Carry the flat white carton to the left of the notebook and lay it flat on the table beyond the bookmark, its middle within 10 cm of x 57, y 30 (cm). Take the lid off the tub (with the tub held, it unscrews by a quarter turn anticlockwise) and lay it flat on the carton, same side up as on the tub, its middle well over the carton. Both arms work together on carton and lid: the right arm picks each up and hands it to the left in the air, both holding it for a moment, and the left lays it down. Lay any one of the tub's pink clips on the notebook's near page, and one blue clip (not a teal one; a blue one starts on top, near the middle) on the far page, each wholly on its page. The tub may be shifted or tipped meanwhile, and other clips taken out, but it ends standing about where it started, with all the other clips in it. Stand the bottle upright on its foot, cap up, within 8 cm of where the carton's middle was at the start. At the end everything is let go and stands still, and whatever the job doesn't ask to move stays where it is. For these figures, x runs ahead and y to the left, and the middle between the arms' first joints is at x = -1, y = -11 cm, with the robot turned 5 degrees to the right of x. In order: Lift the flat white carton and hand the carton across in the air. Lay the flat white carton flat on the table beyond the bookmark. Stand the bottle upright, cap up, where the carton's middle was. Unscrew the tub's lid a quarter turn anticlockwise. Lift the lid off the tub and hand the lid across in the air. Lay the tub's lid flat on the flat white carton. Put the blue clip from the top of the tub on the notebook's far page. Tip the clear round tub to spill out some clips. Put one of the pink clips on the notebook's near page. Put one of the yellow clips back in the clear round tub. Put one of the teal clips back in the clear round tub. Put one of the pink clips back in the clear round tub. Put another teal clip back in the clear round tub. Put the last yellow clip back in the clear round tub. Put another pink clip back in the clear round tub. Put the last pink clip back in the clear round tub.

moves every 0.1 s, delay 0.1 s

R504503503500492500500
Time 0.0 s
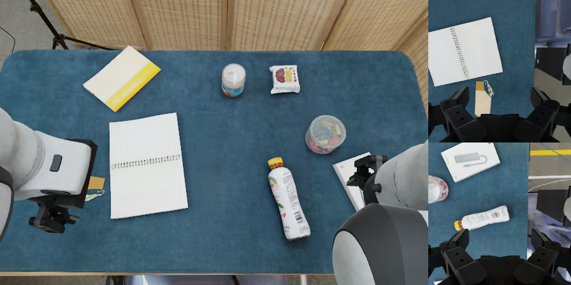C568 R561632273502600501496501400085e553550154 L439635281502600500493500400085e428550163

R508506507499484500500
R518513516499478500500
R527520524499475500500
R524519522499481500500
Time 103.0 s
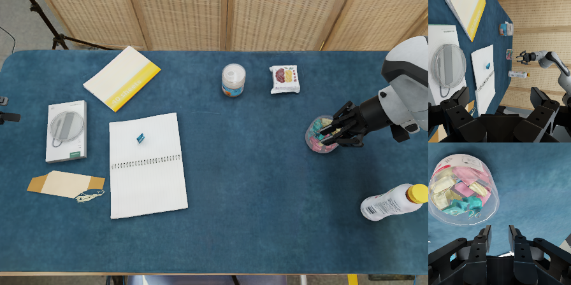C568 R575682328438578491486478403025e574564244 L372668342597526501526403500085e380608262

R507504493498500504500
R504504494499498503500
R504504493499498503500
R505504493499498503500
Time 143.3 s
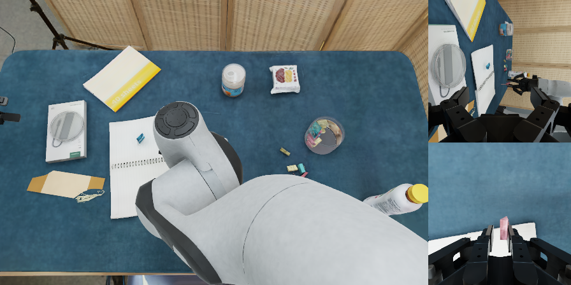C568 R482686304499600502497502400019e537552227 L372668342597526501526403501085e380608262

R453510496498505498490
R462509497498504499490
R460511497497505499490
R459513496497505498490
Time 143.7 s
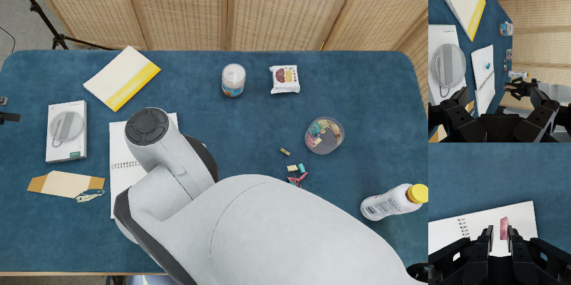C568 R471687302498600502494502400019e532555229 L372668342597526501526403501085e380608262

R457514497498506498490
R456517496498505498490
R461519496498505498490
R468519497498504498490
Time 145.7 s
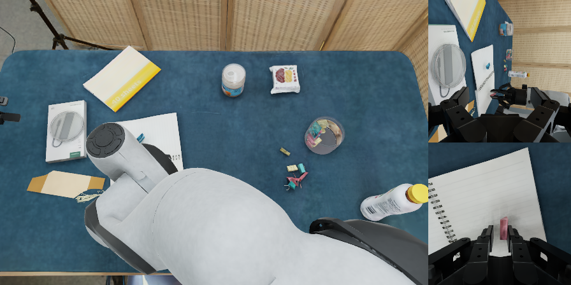C568 R454699299500600499487499401019e521565237 L372668342597526501526403501085e380608262

R497504502
R498503501
hold
hold
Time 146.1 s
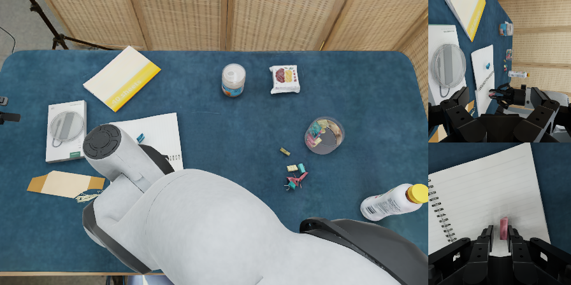C568 R453701300500600500487500401019e520566237 L372668342597526501526403501085e380608262

hold
hold
hold
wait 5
R501499499500500500514
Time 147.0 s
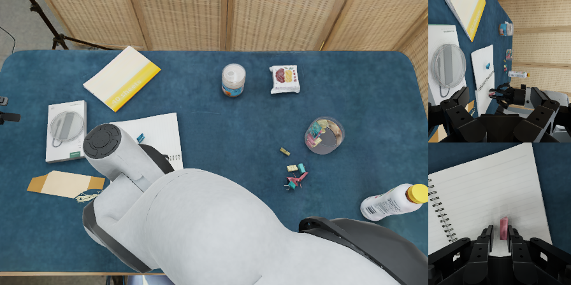C568 R453701300500600500487500401019e520566237 L372668342597526501526403501085e380608262

R501499499500500500512
R501499499500500500512
R501499499500500500505
hold
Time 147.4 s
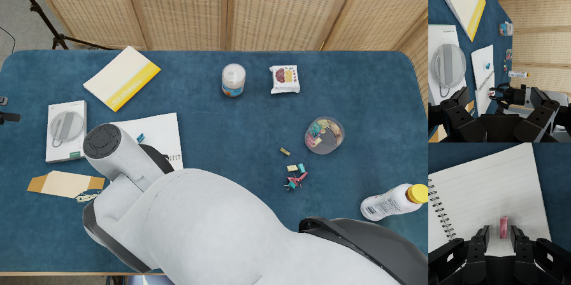C568 R453701300500600500487500401031e520566237 L372668342597526501526403501085e380608262

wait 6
R505481500500501500500
R509463501500502500500
R523460504500506500500
R537463505499509500500
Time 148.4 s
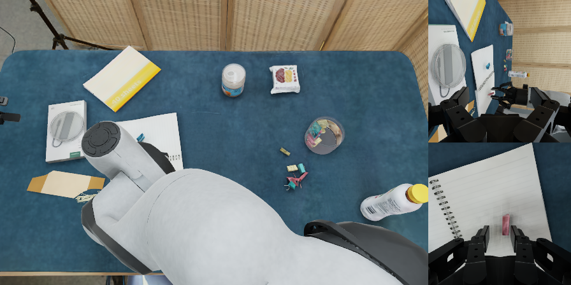C568 R454695302500600502485502401031e522563235 L372668342597526501526403501085e380608262

R547472505498511500500
R538485500496509500500
R539491500496508500500
R539494500496507500500
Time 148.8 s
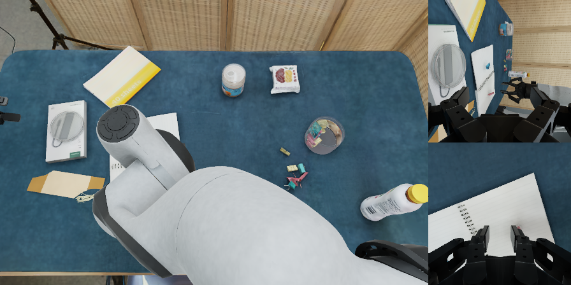C568 R466688305500600503477503403031e529558232 L372668342597526501526403501085e380608262

R543494502497507500500
R534495501497505501500
R535494503497505501500
R536494504497504502500
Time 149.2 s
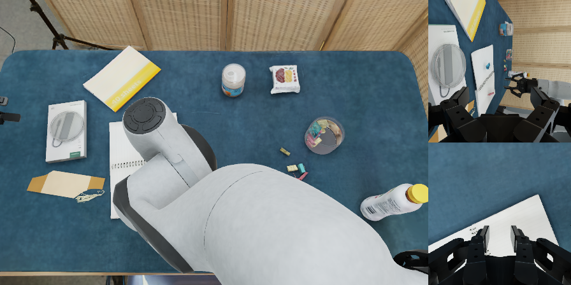C568 R477687307502600502470502405031e533555230 L372668342597526501526403501085e380608262

R542495506498505502500
R533496505498503502500
R535497506498503502500
R535497506498503503500
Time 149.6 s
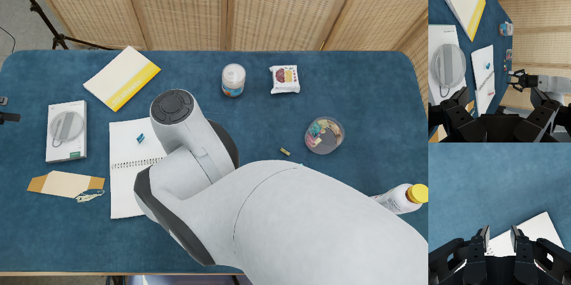C568 R489686310503600501464502407031e536554229 L372668342597526501526403501085e380608262

R539498508499504503500
R530498506499503503500
R533498507499503503513
R534499507499503503513
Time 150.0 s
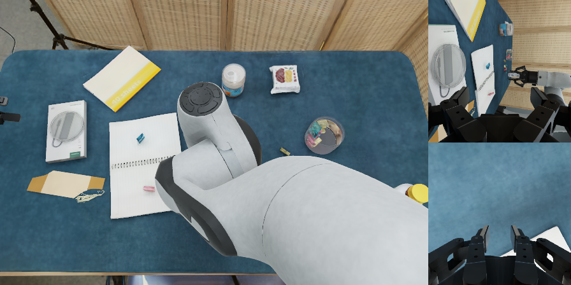C568 R500686313503600501460502408033e540552229 L372668342597526501526403501085e380608262

R539499509499504503511
R530499507499502503500
R532500508499503503500
R533501509500503503500
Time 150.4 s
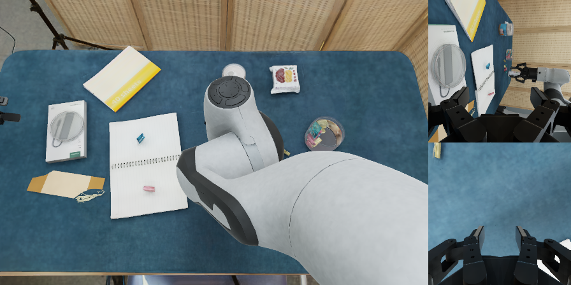C568 R511686315503600500456501410044e543552229 L372668342597526501526403501085e380608262

R538502510500504503500
R530501508500503503500
R532502509499503503500
R534503510500503503500
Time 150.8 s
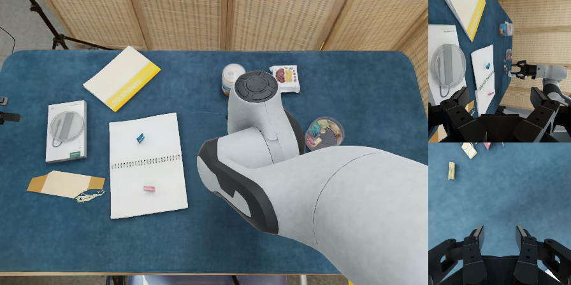C568 R522686318503600500451502413044e545552229 L372668342597526501526403501085e380608262

R538504511500504503500
R530504509500503503500
R531506510500504503500
R532509511500504503500
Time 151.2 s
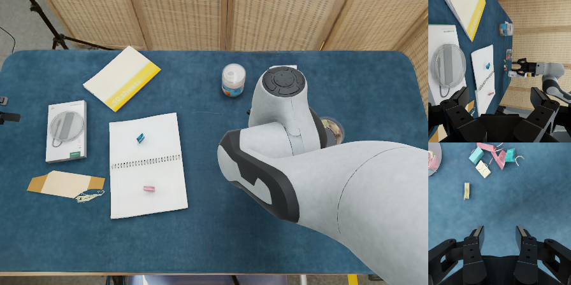C568 R533686321503600500447502415044e548552230 L372668342597526501526403501085e380608262

R536511513499505503500
R541517515499505503500
R542521517499504503500
R533521517500503503500
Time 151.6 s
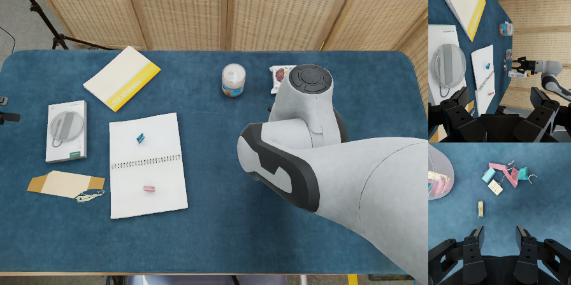C568 R545688322502600500441501419044e551553232 L372668342597526501526403501085e380608262

R523526517
R513528516
R506526515
R502525514
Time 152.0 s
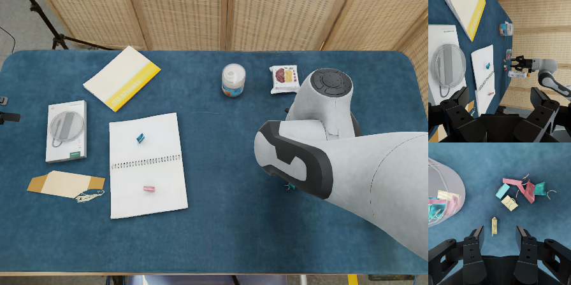C568 R552694324502600500439501421044e552555235 L372668342597526501526403501085e380608262

R500523513
R499518513
R499517512
R499516512
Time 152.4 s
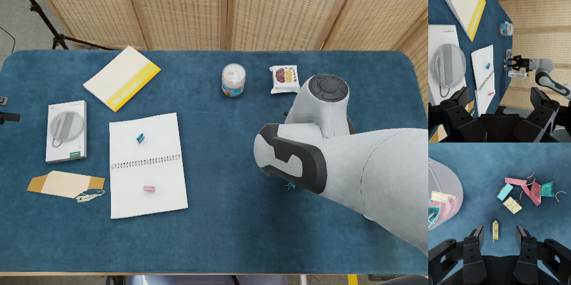C568 R552698324502600500439501420044e552557239 L372668342597526501526403501085e380608262

R499516511
R499517511
R499517511
R499518511
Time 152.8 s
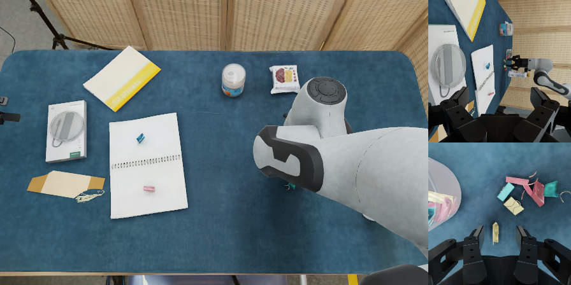C568 R552701324502600500439501420044e552558240 L372668342597526501526403501085e380608262

R499515511
R499512511
R499510511
R499508511
